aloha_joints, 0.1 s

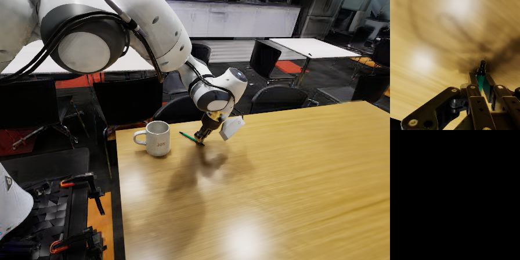R joints -11 50 23 -92 -2 130 -115, 638 157 14, -16 26 -95, -85 -53 0, 14. Camera 325 -471 579, 33 74 -59, 93 -36 9
[-0.195, 0.869, 0.408, -1.606, -0.040, 2.264, -2.011, 0.16]

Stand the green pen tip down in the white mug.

[-0.204, 0.779, 0.418, -1.669, -0.045, 2.253, -1.987, 0.00]
